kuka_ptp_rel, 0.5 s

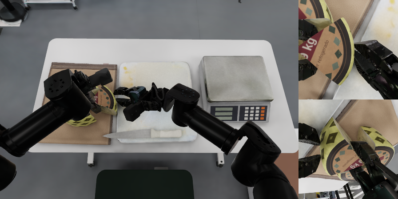R joints -49 -19 73 -68 18 -9 26, 505 134 56, 27 77 -58, 65 30 70, 23. L joints -47 40 -59 -101 -15 77 -70, 461 215 53, 6 -12 -99, -89 -46 1, 29. Camera 170 -9 866, 37 0 -93, 2 -100 1

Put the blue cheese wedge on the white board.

R: PTP_REL {A1 0.99, A2 -3.35, A3 -1.37, A4 -9.49, A5 -0.65, A6 6.88, A7 2.29}
R: GRIP(21.7)
L: PTP_REL {A1 -2.57, A2 2.06, A3 -1.60, A4 -3.26, A5 -0.01, A6 0.51, A7 -3.09}
L: GRIP(23.9)
